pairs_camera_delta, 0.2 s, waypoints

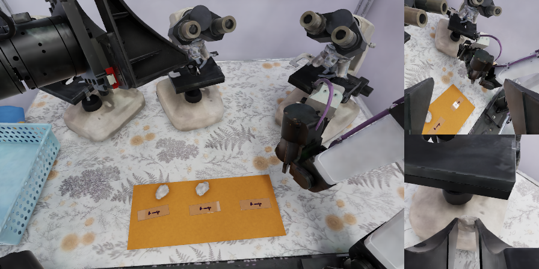R 292 -45 618, 60 -57 56, 80 46 -39, 22. L -55 -100 298, 77 -45 46, 59 20 -78, 87. Camera 571, -1 -61 -79

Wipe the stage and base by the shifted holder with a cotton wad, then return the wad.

R: position x=-30 y=+34 z=-11 rotation rx=-16.1 ry=-3.2 rz=-17.1 grip=-22 | L: position x=+0 y=+0 z=+0
